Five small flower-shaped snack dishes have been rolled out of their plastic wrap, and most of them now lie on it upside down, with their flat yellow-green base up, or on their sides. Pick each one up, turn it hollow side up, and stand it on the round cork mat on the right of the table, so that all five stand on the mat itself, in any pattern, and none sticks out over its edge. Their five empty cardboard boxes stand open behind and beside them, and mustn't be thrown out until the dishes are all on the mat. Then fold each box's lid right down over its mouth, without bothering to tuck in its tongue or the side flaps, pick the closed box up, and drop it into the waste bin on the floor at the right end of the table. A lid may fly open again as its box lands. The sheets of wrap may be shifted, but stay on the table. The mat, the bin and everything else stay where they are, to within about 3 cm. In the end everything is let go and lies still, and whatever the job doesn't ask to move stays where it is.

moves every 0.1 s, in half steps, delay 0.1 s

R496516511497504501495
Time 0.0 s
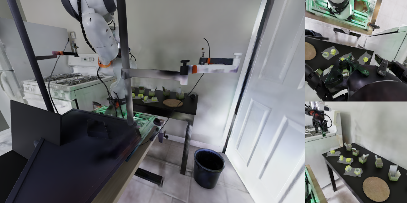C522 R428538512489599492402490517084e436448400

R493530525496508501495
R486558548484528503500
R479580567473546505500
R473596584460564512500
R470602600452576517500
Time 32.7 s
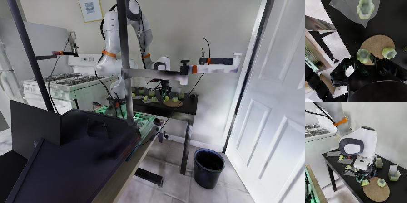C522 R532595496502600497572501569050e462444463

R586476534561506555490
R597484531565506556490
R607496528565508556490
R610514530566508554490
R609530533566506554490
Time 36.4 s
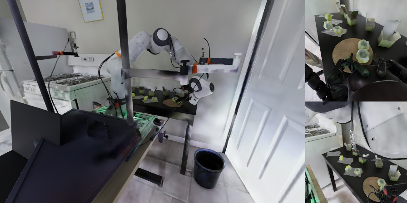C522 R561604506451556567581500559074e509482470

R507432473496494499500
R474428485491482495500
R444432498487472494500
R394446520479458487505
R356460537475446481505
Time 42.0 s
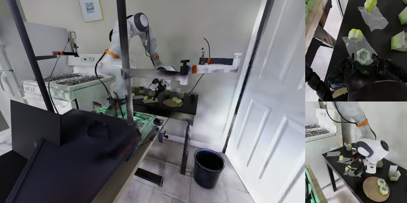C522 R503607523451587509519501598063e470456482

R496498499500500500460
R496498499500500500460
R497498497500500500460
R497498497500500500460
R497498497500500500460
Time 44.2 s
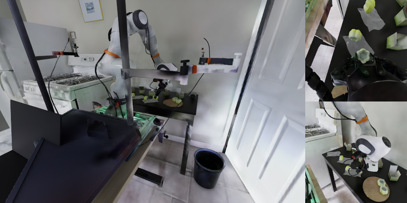C522 R506602522453588510518498598045e469453478

R646438462495496509490
R651464461493496508490
R621510474491494508490
R594548484489492507490
R558576497489490509490
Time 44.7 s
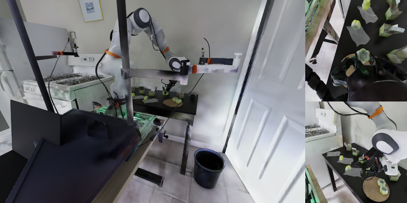C522 R532589516452587513519496598045e476455474

R535588508489492509490
R522578516493494508490
R518562517496496507490
R516544514496496505490
R517530512
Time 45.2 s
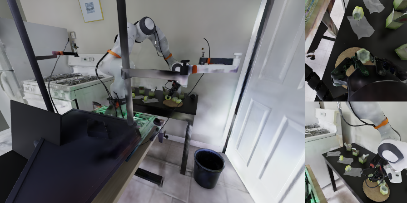C522 R537601515451587508516500599045e483464483

R515522512
R513520511
R511518510
R509516510
R508514509
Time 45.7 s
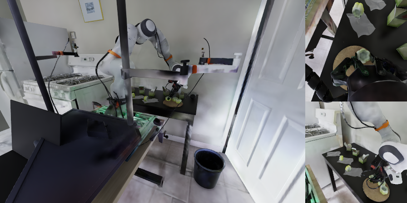C522 R538603516451587507515501599045e484466484

R508512509
R508512507
R506510506
R503508503
hold
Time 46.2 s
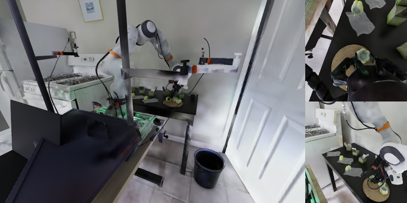C522 R539605517450586506515501599045e485468485

hold
R498496499
R498494499
R498496499
R498496499
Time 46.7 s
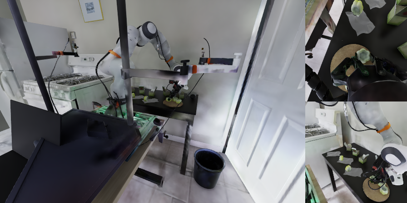C522 R539605517449586506514502599045e486469486

R498496499
R498496499
R498496499
R498496499
R498496499
R498496499
R498496499
R496496499
R496498499
R497498497
R497500497
R497500497
R497500497
R497500497
hold
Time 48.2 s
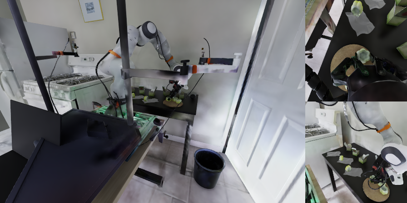C522 R539605517449586506514501599045e486469486

hold
hold
hold
hold
R500502500500500500529
R500502500500500500529
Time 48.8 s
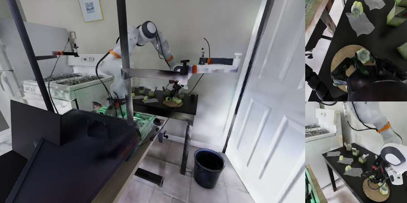C522 R538605517449586506515501599045e486469486

R502502501500500500529
R502502501500500500521
R506484500500500500513
R511466498500500500505
R511442498499502502500
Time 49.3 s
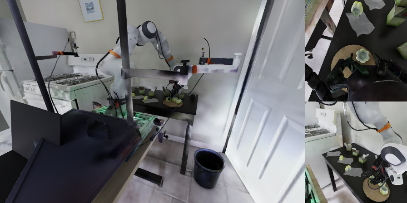C522 R539604517449586507515501599074e485468485

R510424497501502504500
R478428497501506515500
R446440496500510523500
R396464494504516537505
R357484491507520547505
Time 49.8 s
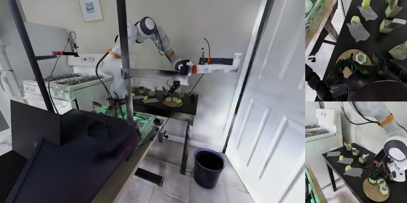C522 R535593517442581511518500598074e484464481

R328498496513526555500
R317504498516528558500
R329504500517526550500
R346502500515522541500
R383494502512516527500
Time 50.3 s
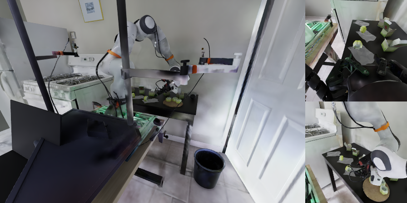C522 R504593516421556525532502595079e484462479

R416488505509512516500
R456486506508508509500
R481486506506506502500
R497490508
R502494507
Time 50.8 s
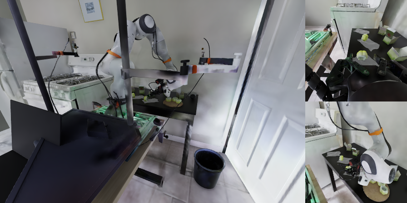C522 R490593515417547531536502593079e482460478

R504498506
R504500506
R505502504
R504502501
R504504501
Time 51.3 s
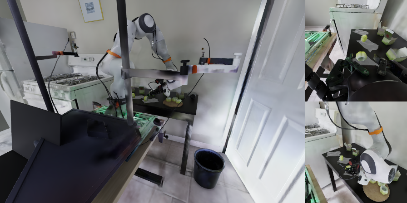C522 R490592516418547533537501593079e482459477

R502504501
R502504501
hold
hold
hold
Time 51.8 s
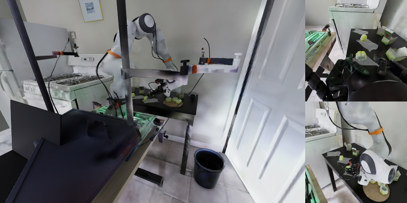C522 R490592516418547533537500593079e482459477

hold
R490516503
R483530507
R471552511
R462570512
R465572509
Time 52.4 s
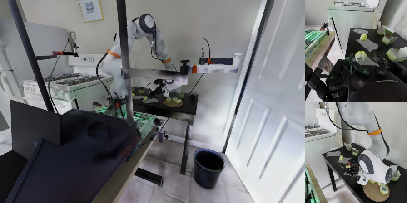C522 R488595518419548534538499592079e482460478

R470568507
R484550503
R493532502
R501520503
R505514504
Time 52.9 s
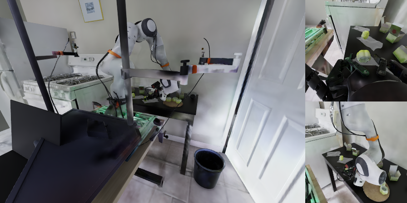C522 R483603518419547534538500592079e484464482

R505512504498496499460
R505512504497496501460
R506512502497496501460
R504512501497498501460
R501508498499498502460
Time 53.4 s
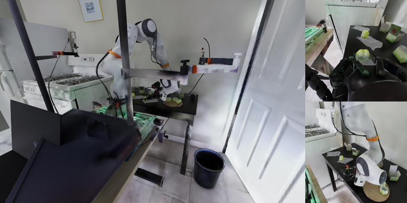C522 R483603519419547533538500593054e484465482

R501504498499500502460
R501504498499500502460
R501502498499500502460
hold
hold
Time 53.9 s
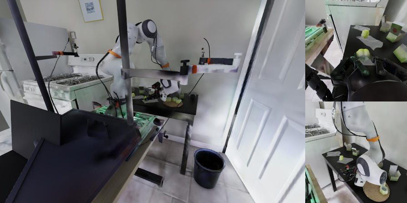C522 R483604519418547533537500593050e484465483

hold
hold
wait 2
R503484497499500497490
R506466496498502495490
R527450488491512478490
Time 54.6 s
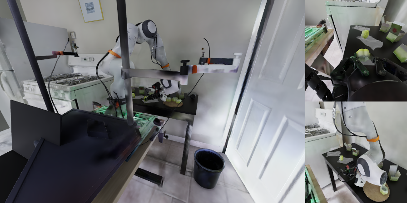C522 R483604519418547533537500593050e484465483

R547436480483524463490
R565428472473536444490
R569420467465544435490
R564420461460546433490
R557424458457548434490
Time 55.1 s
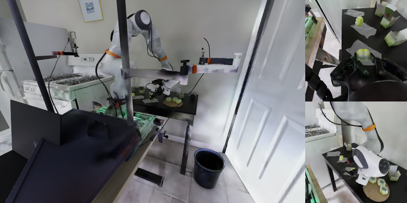C522 R500601515442574534552502585050e474454474

R550436458459546441490
R548446459459544446490
R545458462461540453490
R545464469464536458490
R543470474466534463490
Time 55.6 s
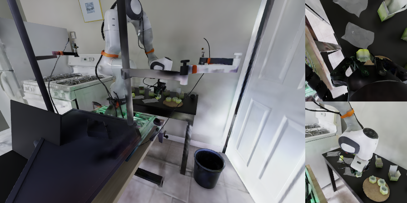C522 R514594508481597515574504567050e462443457

R543474479467532466490
R550478479466534465490
R559478476461534465490
R575482473451538464490
R587488469440542467490
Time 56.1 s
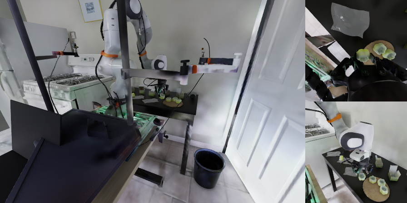C522 R522592503503600492585502552050e462442455

R586506477441540469490
R578522489443534474490
R554546504460520482490
R533560514475510487490
R516556516486504493490
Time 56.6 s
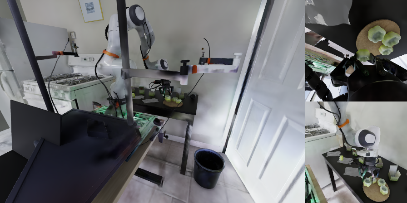C522 R534594498512590459595501530050e465449471

R505546516493502496490
R499530521e516520520
R497518522e515510505
R497510520506502500490
R500506517508502501490
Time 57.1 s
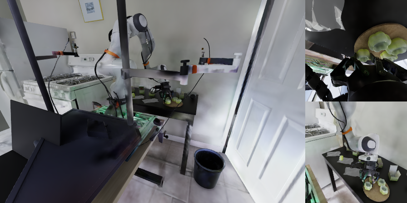C522 R536605499514586450596501529050e467457484

R502502513508502501490
R500498513508502501490
R498498512508500501490
R497498514508500501490
R497498514508500503490
R498498512506500502490
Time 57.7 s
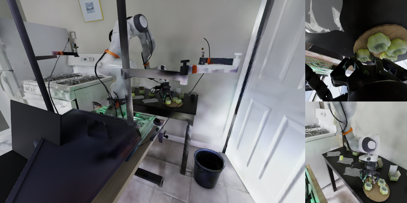C522 R537605499514586451596500528050e468457484

R496498511506500502490
R495498509
R495498509
R495498509
R496498507
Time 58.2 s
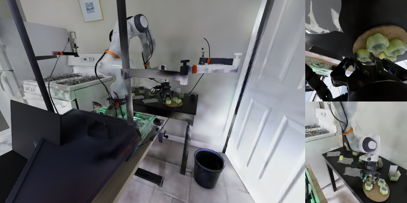C522 R537605500514586451596500528050e469457484

R494498506
R494498504
R494498504
R495498502
R496498501
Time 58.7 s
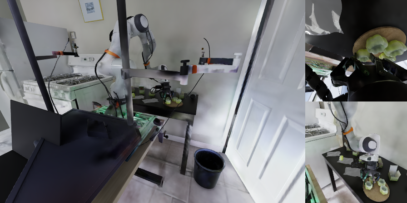C522 R537605501514587452596500528050e469457484

R497498497
R497498497
R498498495
R498498495500500500524
R498498495500500500524
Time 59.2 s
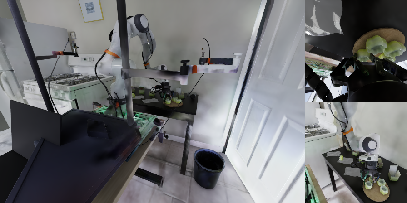C522 R536605501514587453596500528050e469457483

R498498495500500500524
R499496496500500500517
R501476503501500498509
R501458509
R492440516500496500500
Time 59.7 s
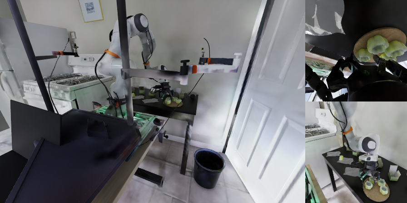C522 R536605501514588454596500529074e468456482

R483426518498494499500
R451428525497476501500
R421436532497458501500
R383452540497436503505
R358462544499424504505
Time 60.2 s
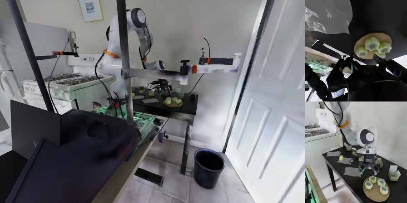C522 R531595508521588458591498542075e464450474

R348474547500414506500
R348482547504412508500
R351486546504410508500
R353488547501408509500
R355490547501408509500
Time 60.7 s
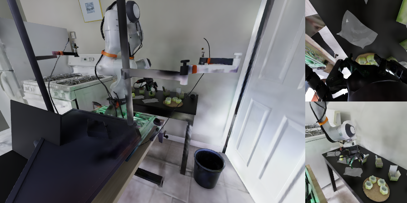C522 R503592519538589476555499583079e455443463

R356492550499408508500
R355494552500410506500
R355494554498410506500
R351496557496412505500
R348496560496412505500
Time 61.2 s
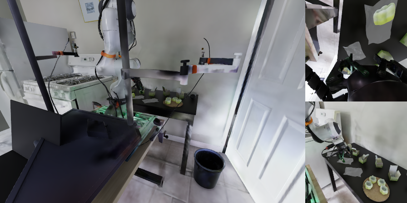C522 R474591529540592502499498600079e449441456

R360496557495426502500
R371496555496438501500
R404498545496458501500
R430498544496474499500
R465502534496486499500
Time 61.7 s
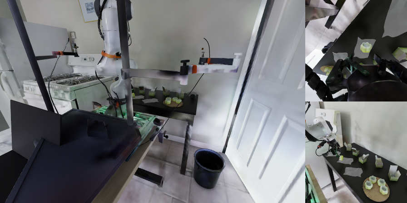C522 R448590537534593517459498591079e445440456

R483506526496494499500
R495508520
R497510516
R497510516
R497510516
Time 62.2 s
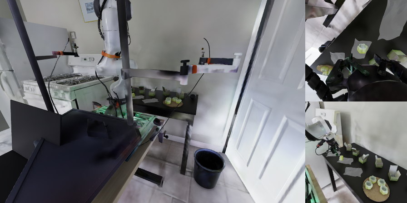C522 R445589539533592519455498589079e444440456

R499510515
R501508511
R504506506
R506502502
R505498498
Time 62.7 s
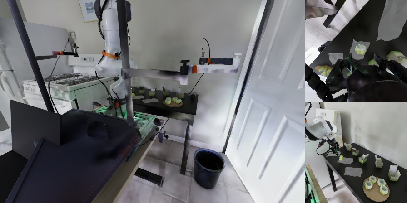C522 R444590541533593517455499589079e444441459

R505496498
R503494497
R503494497
R501494498
R501494498
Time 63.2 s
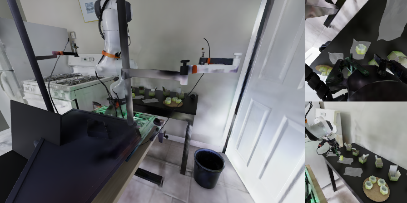C522 R445591541533593517455500589079e444441460

R501494498
R501494498
R499496497
R499498496
R499500496
R499502496
R500502494
R500502494
R499502496
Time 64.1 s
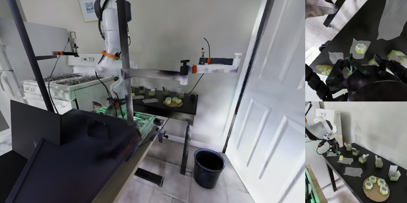C522 R445590541534593517455500589079e444441459

hold
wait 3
R503520503
R507540504
R512570508
R514598513
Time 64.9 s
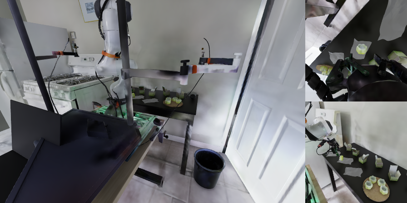C522 R445591540534592517455501589079e444441459

R512600519
R509592524
R504568527
R500544525
R496528524
